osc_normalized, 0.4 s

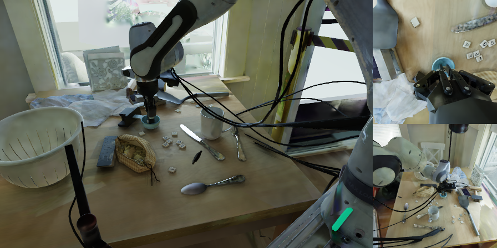R 679 115 37, 0 -2 -100, -94 35 -1, 17. Camera -61 539 558, 65 -53 -54, -63 -78 0

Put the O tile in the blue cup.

[0.002, -0.003, -0.002, 0.000, 0.000, 0.000, 1.00]
